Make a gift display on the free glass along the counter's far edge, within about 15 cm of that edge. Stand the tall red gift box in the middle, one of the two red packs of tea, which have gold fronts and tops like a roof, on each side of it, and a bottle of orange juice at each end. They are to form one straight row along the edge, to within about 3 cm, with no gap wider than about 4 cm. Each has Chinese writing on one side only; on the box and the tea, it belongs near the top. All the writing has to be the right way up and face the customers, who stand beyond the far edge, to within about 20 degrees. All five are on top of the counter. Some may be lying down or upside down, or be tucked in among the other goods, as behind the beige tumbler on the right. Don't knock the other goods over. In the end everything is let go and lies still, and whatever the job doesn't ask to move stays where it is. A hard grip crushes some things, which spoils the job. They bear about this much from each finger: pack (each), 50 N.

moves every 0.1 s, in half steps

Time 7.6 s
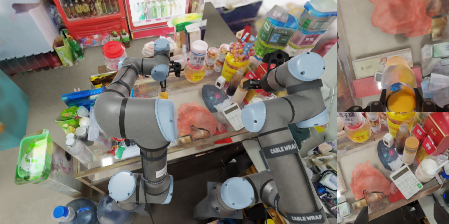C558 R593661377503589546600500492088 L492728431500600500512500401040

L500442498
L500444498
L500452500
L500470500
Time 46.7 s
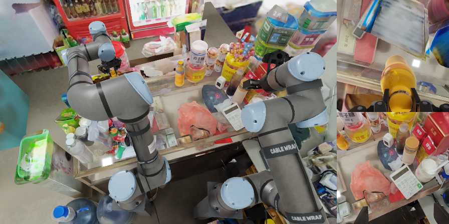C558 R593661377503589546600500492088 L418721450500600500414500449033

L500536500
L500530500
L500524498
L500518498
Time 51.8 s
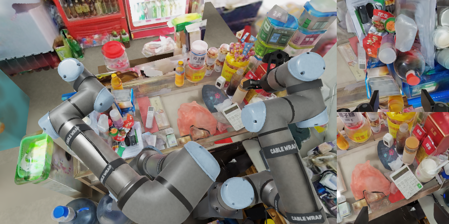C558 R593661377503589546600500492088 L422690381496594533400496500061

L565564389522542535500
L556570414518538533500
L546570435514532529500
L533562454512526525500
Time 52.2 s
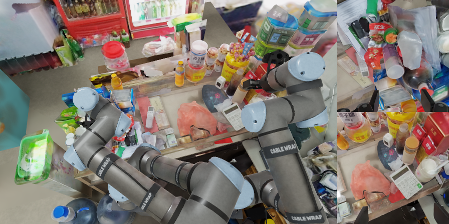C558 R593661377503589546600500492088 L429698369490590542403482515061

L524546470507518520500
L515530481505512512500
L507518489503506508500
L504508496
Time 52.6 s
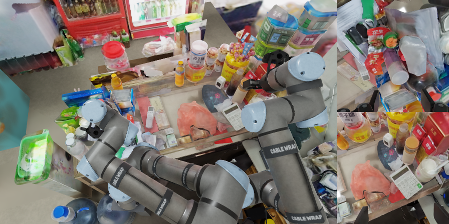C558 R593661377503589546600500492088 L431702366487588545405476520061

L502504498
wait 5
R500500502
R500498506498506502500
R503496512498512506500
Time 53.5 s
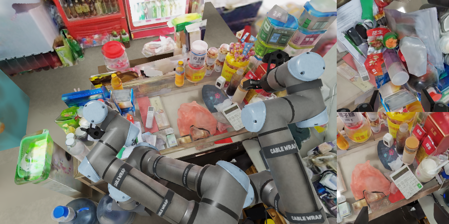C558 R593661378503589546600501491088 L431703366486588545405475520061

R505492522497522508500
R508490532495530512500
R511490541493540516500
R515488551493548520500
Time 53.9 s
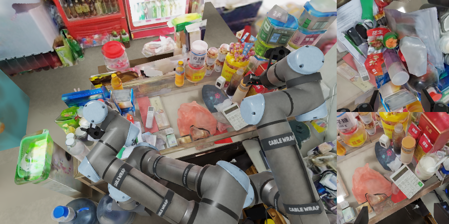C558 R594660381504590544598505480088 L431703366486588545405475520061

R518488561491558523500
R523490571490566525500
R527492580490574527500
R532496590490580529500
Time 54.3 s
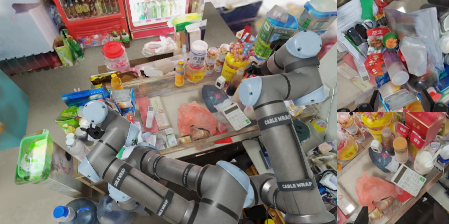C558 R596658389506592539588513455088 L431702366486588545405475520061

R539502598490586531500
R543508603488592531500
R549516609488596531500
R558522614488600531500
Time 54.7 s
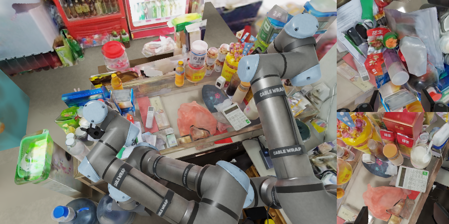C558 R601659402507594532563520425088 L431702366486588545405475520061

R564532618488604531500
R570540620488608531500
R578550619488610529500
R584558619488610529500
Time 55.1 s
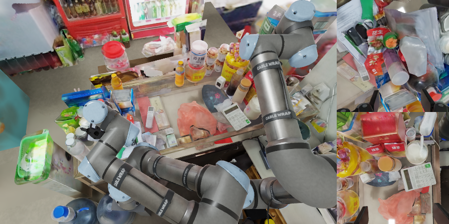C558 R609663416508597524522522405088 L431702366486588545405475520061

R588566616488610527500
R594574612488610525500
R597582606487610523500
R599588600487608521500
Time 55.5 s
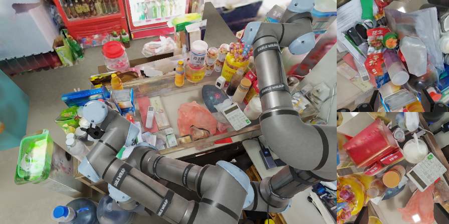C558 R620671430506599516475517405088 L431702366486588545405475520061

R600592592487604519500
R600596586487600517500
R599598576489596515500
R597598568489590513500
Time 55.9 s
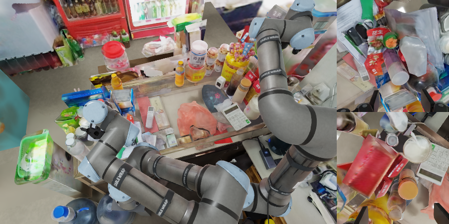C558 R632683440504600508437509423088 L431702366486588545405475520061

R592594558489584511500
R586590550491578509500
R577582543491570509500
R567574536492560507500
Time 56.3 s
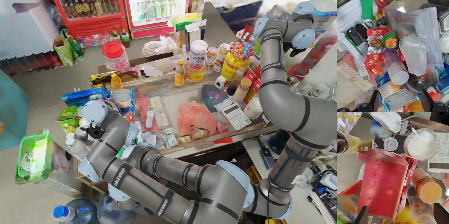C558 R642693447502600503415503447088 L431702366486588545405475520061

R556564528492550507500
R546552521494540504500
R533538514494528502500
R520526507496518502500
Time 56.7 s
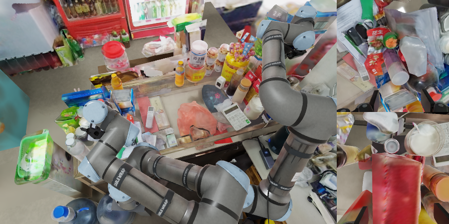C558 R648700450500600501407501463088 L431702366486588545405475520061

R512516503498510502500
R506508502
R504504500
R502502500
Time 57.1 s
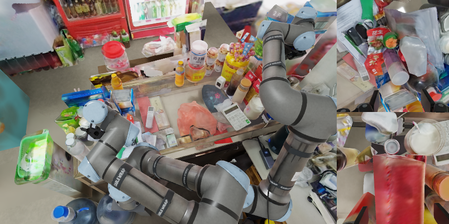C558 R649701450500600500406500466088 L431702366486588545405475520061

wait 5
R500508500
R500516498
R500522498
R500528498
R500530498
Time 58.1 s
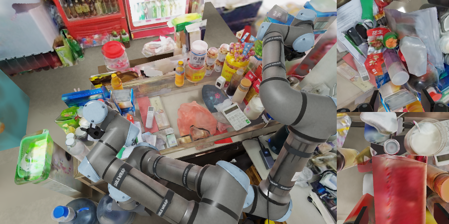C558 R649704450499600500406499466088 L431702366486588545405475520061

R500530498
R500530498500502498500
R500530500
R500528500
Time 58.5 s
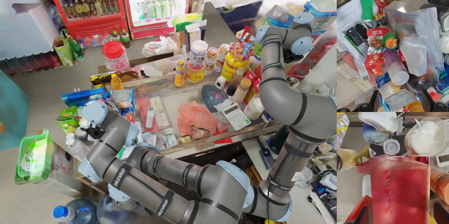C558 R649707450500600500406500467088 L431702366486588545405475520061

R500526500
R500524500
R500524500
R500520500
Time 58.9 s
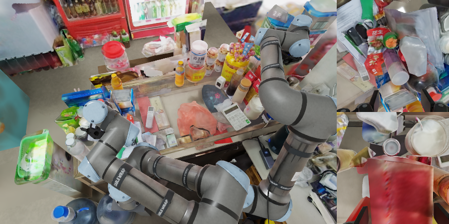C558 R649710450500600500405500467088 L431702366486588545405475520061

R500520500
R498518500
R498516500
R498516500
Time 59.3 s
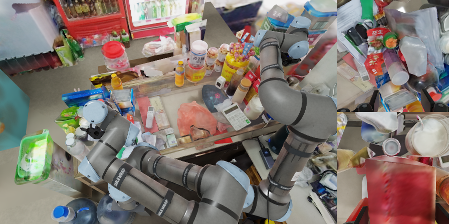C558 R649712449500600500405500467088 L431702366486588545405475520061

R500514500
R500514500
R500512500
R500512500
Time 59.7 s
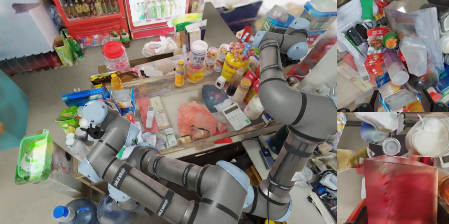C558 R649714449500600500405500467088 L431702366486588545405475520061

R500510500
R500510500
R500510500
R500510500
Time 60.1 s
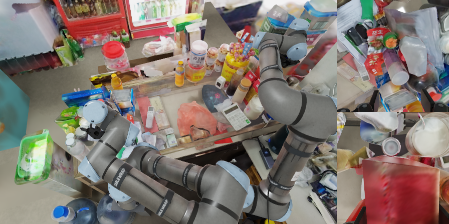C558 R649715449500600500405500467088 L431702366486588545405475520061

R500510500
R500510500
R500510500
R500510500
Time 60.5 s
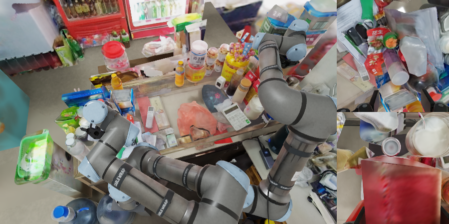C558 R649716449500600500405500467088 L431702366486588545405475520061

R500508500
R500506500
R500506500
hold
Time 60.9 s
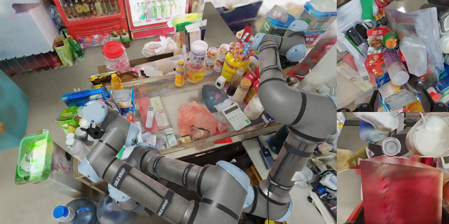C558 R649716449500600500405500467088 L431702366486588545405475520061

hold
hold
hold
hold
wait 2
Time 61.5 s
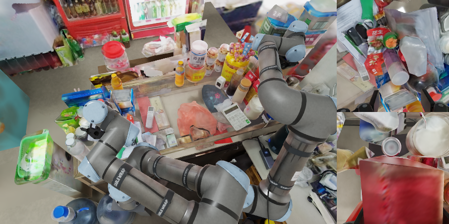C558 R649717449500600500406500467088 L431702366486588545405475520061

R500498500500500500460
R500498500500500500460
R500498500500500500460
hold
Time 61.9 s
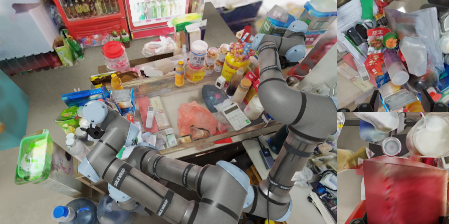C558 R649717449500600500406500467071 L431702366486588545405475520061

R500498500500500502460
R500500500500500502460
R498500498500500502460
R498500500500500500460
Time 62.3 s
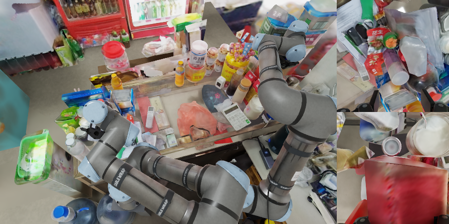C558 R649717450500600500406500467065 L431702366486588545405475520061

R500500500500500500460
R500500500
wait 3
R502494500
R502484502
R504438502
R506392504
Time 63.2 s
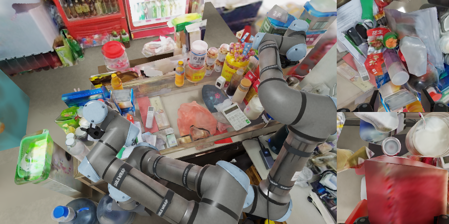C558 R649715450500600500406500467065 L431702366486588545405475520061

R506352504
R506324504
R504356502
R504372500
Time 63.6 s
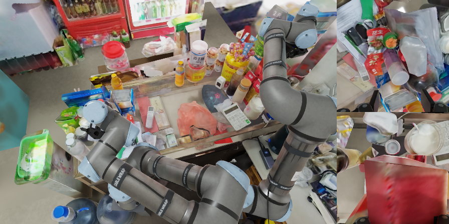C558 R650697450500600500406500467065 L431702366486588545405475520061

R504394500
R504410498
R504420496
R505426490
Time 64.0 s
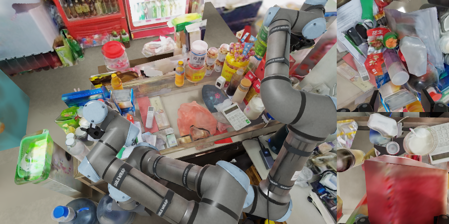C558 R650686450500600500406500467065 L431702366486588545405475520061

R507428485
R508426475
R510424469
R513420459
